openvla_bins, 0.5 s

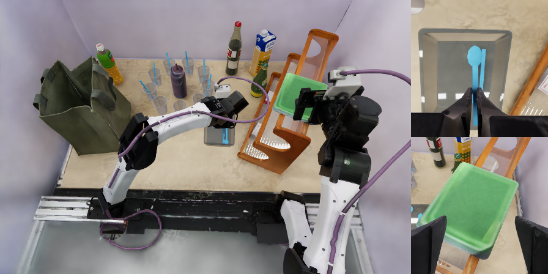R 311 -105 643, 5 -75 66, 100 -2 -9, 90. L 73 -61 932, 9 -16 98, 99 -7 -10, 6. Camera 890, 0 -46 -89

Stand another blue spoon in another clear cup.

128 128 128 128 128 128 255 93 114 122 124 112 198 0
